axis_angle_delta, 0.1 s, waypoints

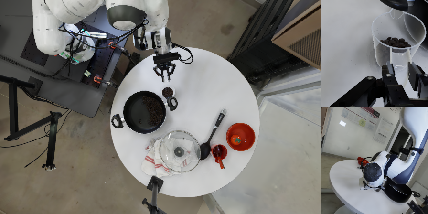R 466 32 75, 43 -71 -57, -86 -52 0, 24. Camera 517 -188 1333, -2 5 -100, 93 37 0

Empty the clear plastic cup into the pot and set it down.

position: -0.2 -0.1 -0.2; rotation: 0.43 0.52 -0.74 0.9; gripper: 0.0
